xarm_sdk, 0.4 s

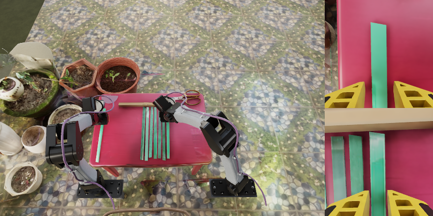R 372 -15 21, 41 5 -91, -1 -100 -6, 14. L 366 351 13, 44 0 -90, 1 -100 1, 26. Camera -92 9 995, 47 1 -88, -1 -100 -1
right.set_servo_cartesian([372.1, -14.6, 21.0, -176.3, -23.9, -1.9])
right.set_gripper_position(130)
left.set_servo_cartesian([365.8, 351.3, 13.1, 179.5, -25.8, 0.7])
left.set_gripper_position(237)

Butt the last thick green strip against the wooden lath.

right.set_servo_cartesian([371.9, -13.7, 23.8, -176.2, -24.3, -2.0])
right.set_gripper_position(225)
left.set_servo_cartesian([363.0, 351.9, 10.2, 179.5, -24.8, 0.8])
left.set_gripper_position(0)
